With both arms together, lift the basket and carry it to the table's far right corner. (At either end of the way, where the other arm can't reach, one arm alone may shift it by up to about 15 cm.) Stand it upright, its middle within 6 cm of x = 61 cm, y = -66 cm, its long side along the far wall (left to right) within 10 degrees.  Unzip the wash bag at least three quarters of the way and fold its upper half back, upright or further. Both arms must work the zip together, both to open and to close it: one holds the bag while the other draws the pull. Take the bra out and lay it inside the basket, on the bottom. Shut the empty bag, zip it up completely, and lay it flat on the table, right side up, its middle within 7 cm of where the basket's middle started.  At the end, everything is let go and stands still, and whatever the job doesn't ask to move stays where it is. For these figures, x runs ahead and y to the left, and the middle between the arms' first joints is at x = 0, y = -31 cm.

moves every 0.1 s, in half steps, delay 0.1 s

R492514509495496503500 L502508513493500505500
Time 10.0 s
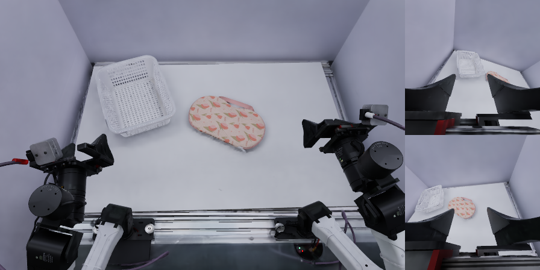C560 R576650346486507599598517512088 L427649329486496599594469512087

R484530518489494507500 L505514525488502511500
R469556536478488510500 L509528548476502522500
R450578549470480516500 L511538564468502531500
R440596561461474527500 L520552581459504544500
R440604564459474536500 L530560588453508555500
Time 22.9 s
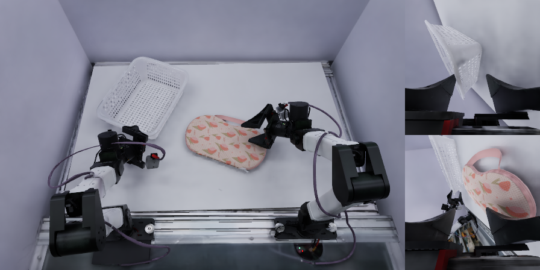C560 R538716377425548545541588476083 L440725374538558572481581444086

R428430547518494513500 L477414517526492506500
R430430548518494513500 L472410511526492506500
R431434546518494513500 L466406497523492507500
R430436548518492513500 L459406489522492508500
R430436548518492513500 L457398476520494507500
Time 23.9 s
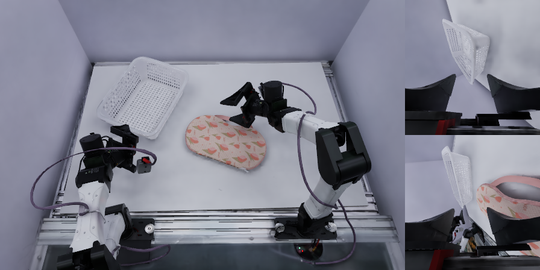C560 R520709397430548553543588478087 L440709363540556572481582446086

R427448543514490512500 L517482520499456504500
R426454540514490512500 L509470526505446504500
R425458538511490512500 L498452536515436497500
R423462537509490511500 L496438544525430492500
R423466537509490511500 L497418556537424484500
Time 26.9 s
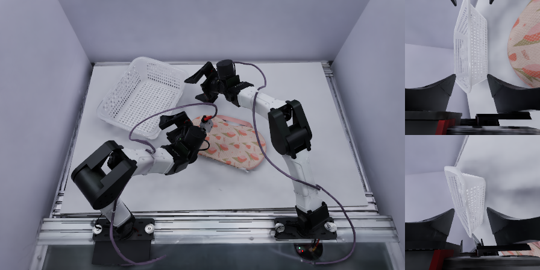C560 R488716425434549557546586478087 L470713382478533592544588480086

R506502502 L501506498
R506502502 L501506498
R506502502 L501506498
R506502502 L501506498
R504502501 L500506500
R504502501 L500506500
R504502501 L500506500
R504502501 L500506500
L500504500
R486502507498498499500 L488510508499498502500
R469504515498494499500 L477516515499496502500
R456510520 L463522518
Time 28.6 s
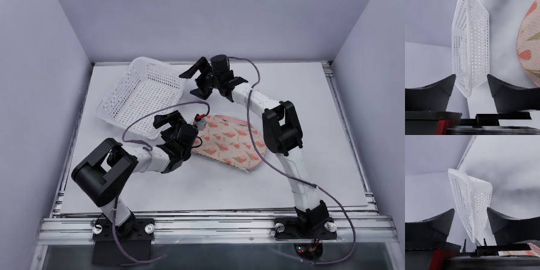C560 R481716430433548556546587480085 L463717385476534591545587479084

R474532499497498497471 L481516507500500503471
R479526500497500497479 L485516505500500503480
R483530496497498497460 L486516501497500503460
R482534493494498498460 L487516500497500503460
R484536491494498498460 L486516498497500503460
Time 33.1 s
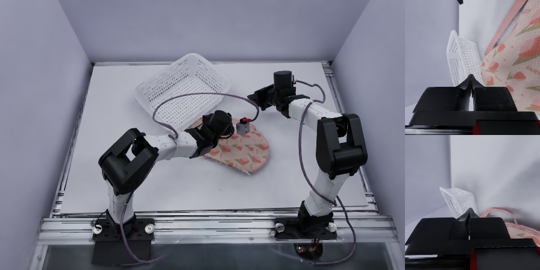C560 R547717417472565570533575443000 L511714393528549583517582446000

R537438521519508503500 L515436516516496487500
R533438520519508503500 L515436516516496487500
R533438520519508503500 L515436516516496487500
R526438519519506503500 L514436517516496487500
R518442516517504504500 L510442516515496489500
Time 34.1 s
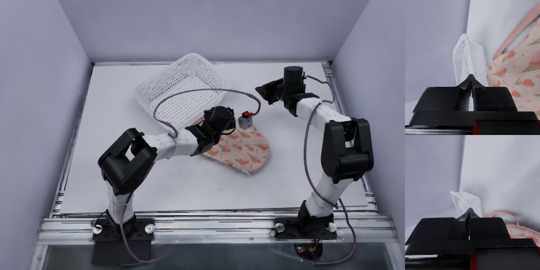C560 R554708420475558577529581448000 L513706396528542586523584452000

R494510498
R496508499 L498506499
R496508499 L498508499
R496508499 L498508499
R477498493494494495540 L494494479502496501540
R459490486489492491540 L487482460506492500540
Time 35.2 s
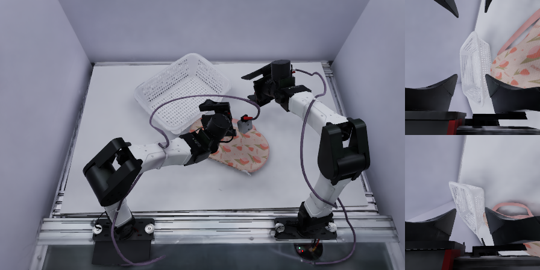C560 R540701417471562573537577449083 L508697385524533591529587461082

R458480488497492482505 L442512451508478491505
R460494497499494483500 L442530461507480492500
R465510507497496485500 L443542472505482494500
R476538519496500486500 L450552497504488495500
R482556527496500489500 L456556518501492496500
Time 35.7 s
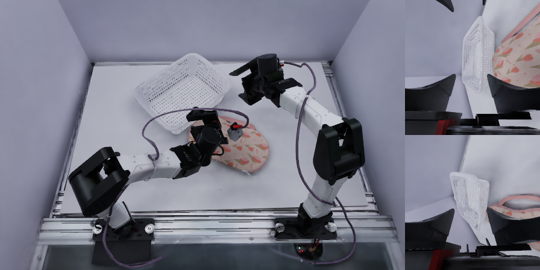C560 R529700416471564571544575450087 L498700379516527595535588469087

R493544523498502490500 L471542522501496496500
R500522521502502494500 L484532518
R503496518507502495500 L500532506
R503484515508502497500 L506538500493506505500
R504486514508502497500 L505542497492506506500
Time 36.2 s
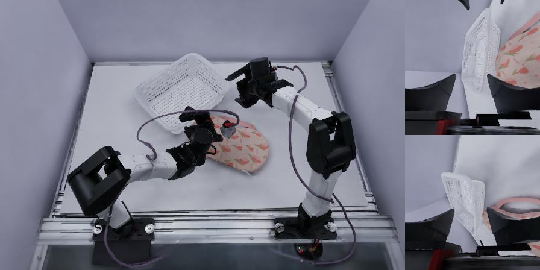C560 R528705417473567569546572448087 L494699381514523596541587473087

R502486513507500495500 L504544495492504509500
R502488513505500497500 L501540496493504508500
R501490508 L500528497495502506500
R502500504 L501510498
R501508498 L503496500
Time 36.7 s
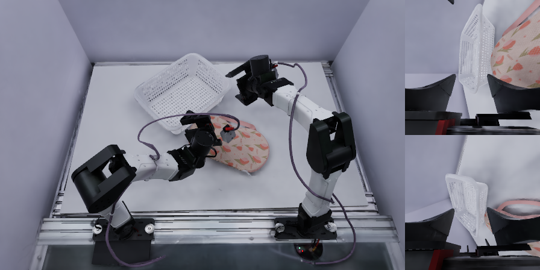C560 R529703419474565572546573451087 L495705381515527595537588469087

R501510498 L502496501
R501508498 L502496501
R501508498 L502496501
R500506497 L502496501
L500496503
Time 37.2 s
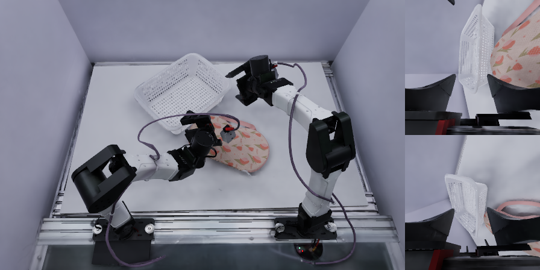C560 R529704419474565571547573450087 L495705381515527595537588469087

L500496503
L502496501
L502496501
L502496501
L502496501
L502496501
L502496501
L500496503
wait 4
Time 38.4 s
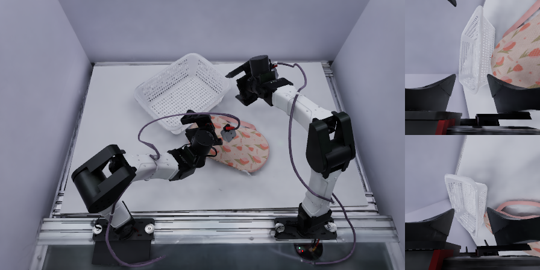C560 R529704419474565571547573450087 L495704381515527595537588470087

R490520494496498499500 L493514496495500503500
R476536488490496499500 L487528497492502506500
R465552483486494498500 L481538494488502508500
R460566479483492498500 L477548493487502510500
R467552493487494500500 L470548501487502510500
R474530506493498502500 L468544507488502508500
R475520520 L463548516489502507500
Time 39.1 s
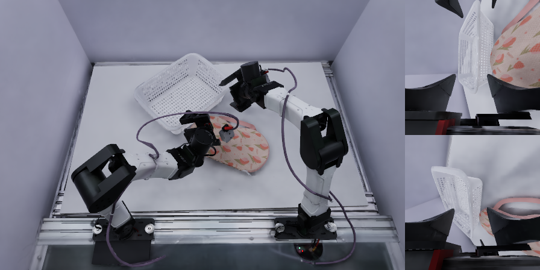C560 R523714416473572564552567447087 L492707382514530594535588467087

R471514531 L460550519492504506500
R470512532503502505500 L464550517493506505500
R472512529503502505500 L471544515496506505500
R478504529506502505488 L482528511499506502488
R481494528508504507488 L491520508500506500488
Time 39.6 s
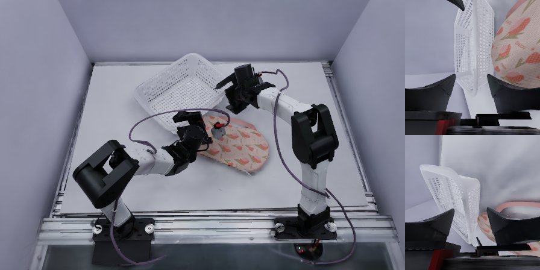C560 R519721418473574562552565445085 L486713387512534593533587464084

R485484527509504505471 L490518502500506500471
R486480525509504505479 L491518498500506500479
R489480522509504505460 L491518495499504502460
R492480519507504504460 L494516495499504502460
R494484519506504505460 L494516495499504502460
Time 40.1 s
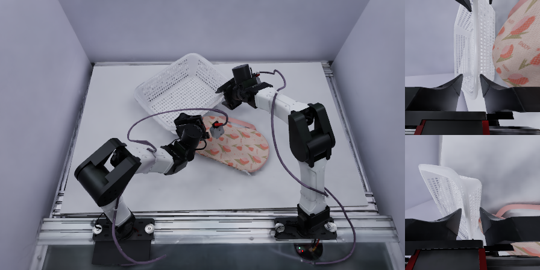C560 R518721420472573563552566446028 L486714388513533593533587464027

R496484517505504504473 L492514493499504502473
R499496510502502501486 L492510493500502500486
R503502505501500498487 L491506495500500500489
R506502505501500498488 L494506495500500500489
R509502505501500498488 L495504496499500502489
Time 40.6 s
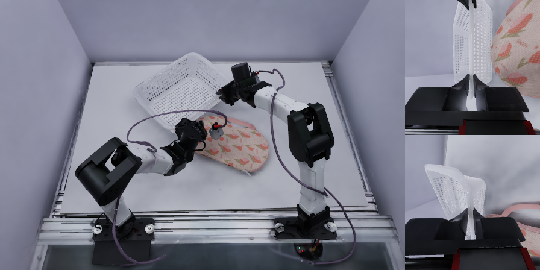C560 R516719421471571564549569446014 L485715388515533593533587464011

R506502505 L495504496
R506500505 L497504497
R505500504 L497504497
R503500503 L497504497
L497504497
L497504497
L497504497
L497504497
L497504497
L497504497
L497504497
L497504497
L497504497
R503492500 L498490499
R501482498 L502478501500500500490
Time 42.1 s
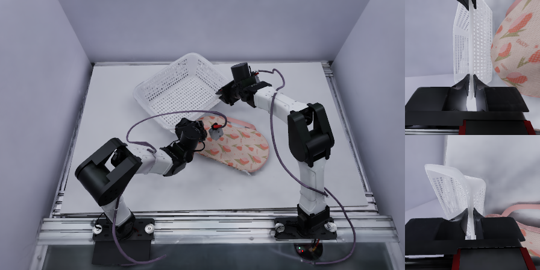C560 R516719421471571564549569447014 L485715388515533593533587464011

R501462498 L502458501
R506444500 L502442504
R509426502 L505422507
R509410505 L505408510
R512404505 L507408511507498501490
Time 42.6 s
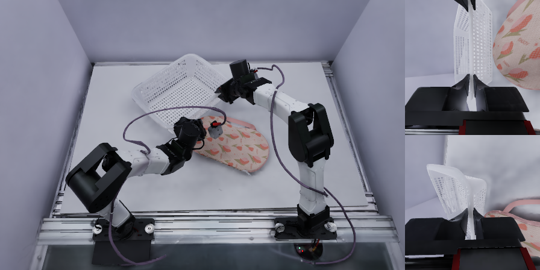C560 R514714420470573562551567446014 L484709386515536592533586461011

R512404505506504502490 L505408512507498501490
R513416503506506502490 L505420512508500499490
R513424503506506502490 L507428511508500499490
R513436503507506504490 L508442512508500499490
R515446505507506504490 L507452514508500499490
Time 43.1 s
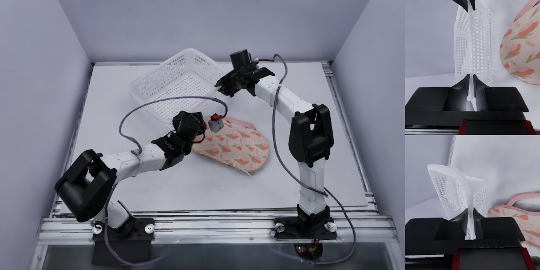C560 R514706420471574561552566445014 L484700386515537592533586460011

R513454503507506504490 L507460514510498498490
R512454505507506504490 L507460514511498499490
R512454505507506504490 L507460514511498499490
R512454505509506505490 L507460514511498499490
R512456505507506504490 L507462514511498499490
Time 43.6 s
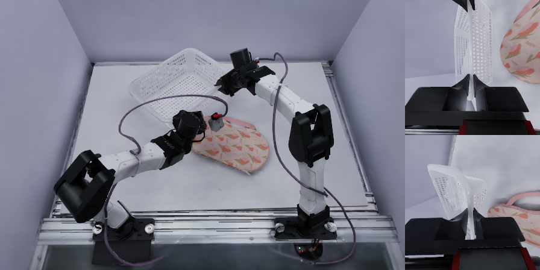C560 R515706420471574561552566445014 L485700387515538591532585459011

R510460503507504504490 L505466512511498499490
R507466504507504504490 L502472510510498498490
R503478500 L500482506508498497490
R498488499 L497490503505496497490
R496496499 L496494502503496497490
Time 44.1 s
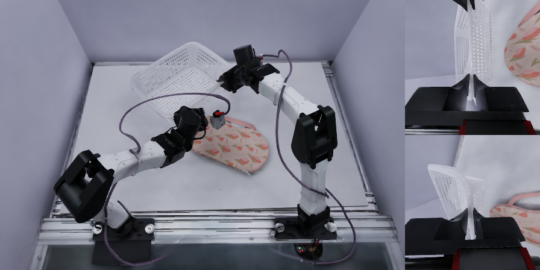C560 R517700421472571564550568447014 L486696388516534593531587462011

R494502498 L494498500
R494504498 L494500500
R494504498 L496500499
R494504498 L496500499
R494504498 L497500500
R494504498
R496504499
R496504499
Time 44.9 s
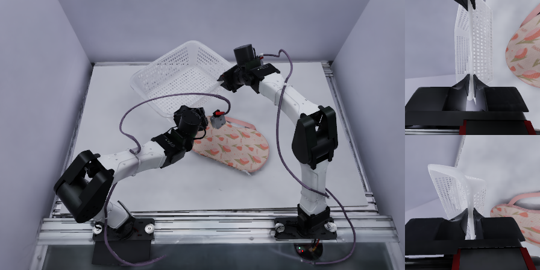C560 R516700421472571565550568447014 L486695388515534593531588463011

R497504497
R497504497
hold
hold
hold
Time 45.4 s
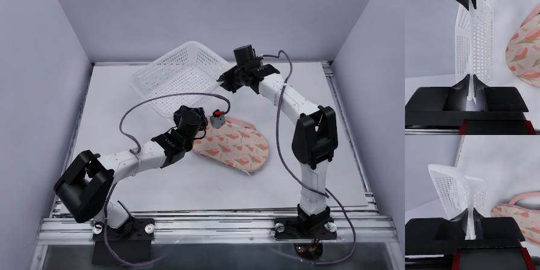C560 R516700421471571564549569447014 L486695388515534593531588463011

hold
R507500498 L506500502
R515500497498502499490 L513500503500504497490
R534500497498506499490 L528500508500506497490
R552500497498510499490 L541498511500510497490
R574500497498514499490 L559498517500514497490
R588500499498516499490 L570498520500518497490
R602502498498520499490 L579500525500522497490
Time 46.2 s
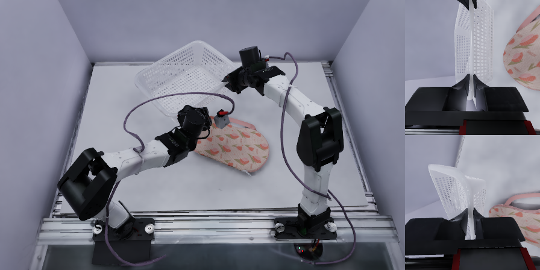C560 R524700420474570566546569445014 L492695389518534592530587462011

R608504497498522499490 L587502527501526498490
R613504497498522499490 L590500530501526498490
R613500500498522499490 L592498531501528498490
R613500500498522499490 L592498534501528498490
R611500500498522499490 L592498534503528500490
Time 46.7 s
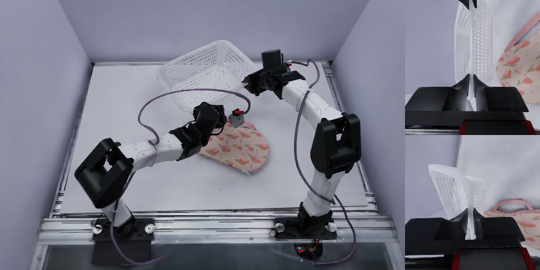C560 R544700420484571569538569438014 L507695393531535589525587457011

R612504498497522500490 L592500534501528498490
R610504497497522500490 L590500533501528498490
R609504499497522500490 L590502533501528498490
R608506497497522500490 L590502533500528500490
R606506499497522500490 L592502534500528500490
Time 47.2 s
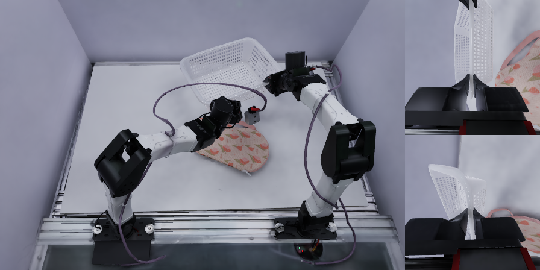C560 R564699420495570571530569434014 L524695398544534583520587454011

R608508497496522502490 L592504534500528500490
R605508498496522502490 L591504536500528500490
R603510496496522502490 L591504536500528500490
R603510496496522502490 L591506536502528501490
R602510498496522502490 L591506536500528500490
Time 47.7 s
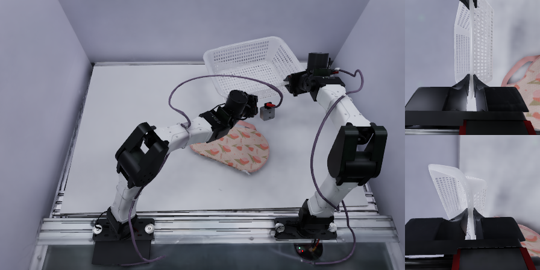C560 R584699420505570571520569430014 L541695405555534576514587452011

R600514496496522502490 L589508537500528500490
R599518498497522503490 L589512537499528502490
R593526498497522503490 L584520537500528503490
R588536499495520503490 L581530535499528502490
R577550500493518505490 L571544531499526502490
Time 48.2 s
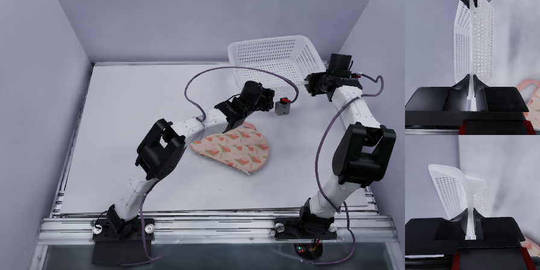C560 R604699420517568571510570430014 L560695411566532568507587451011

R567562502493516505490 L563554531497524503490
R556580503492512506490 L552570529496520505490
R547594503491510508490 L543580526496518505490
R534594506491508508490 L533584523496516505490
R527590505493506508490 L526580519498514506490
